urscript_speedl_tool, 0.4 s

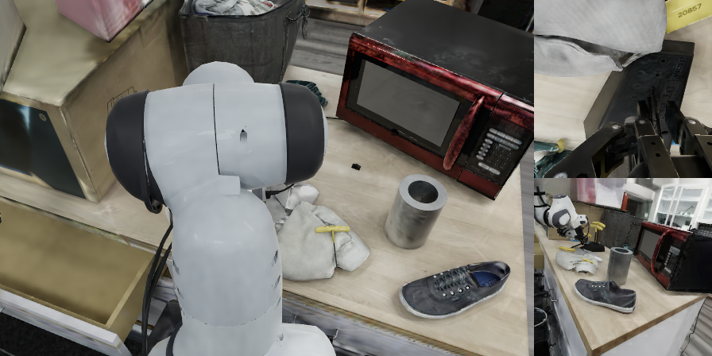R -99 799 729, -7 80 59, -99 0 -12, 22. Camera 854, 0 76 66, 100 1 0

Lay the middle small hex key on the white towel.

speedl(in_tool([-0.001, 0.000, 0.000, 0.00, 0.00, 0.00]), a=5)
rq_move(190)
